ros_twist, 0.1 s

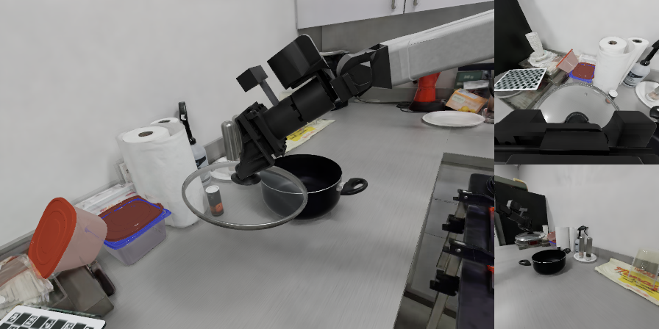R 548 275 257, 76 41 -50, 44 -90 -7, 42. Camera 249 592 483, 61 -65 -44, -77 -63 -13

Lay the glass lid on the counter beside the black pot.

twist: {linear: {x: -0.005, y: 0.105, z: -0.090}, angular: {x: 0.08, y: -0.16, z: 0.18}}
gripper: {position: 0.000}
